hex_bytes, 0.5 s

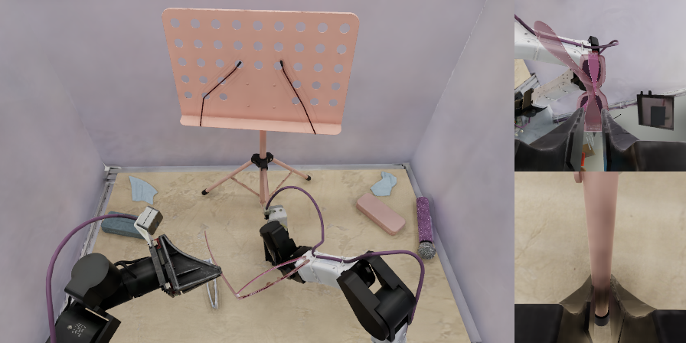R 41 974 530, -17 64 75, 98 2 20, 12. L -82 591 275, 92 -5 40, 6 -97 -25, 15. Camera 1017, 0 76 65, 100 1 0

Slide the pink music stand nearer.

7D584A7387BD7D67E5FFF800800800800800800FFF
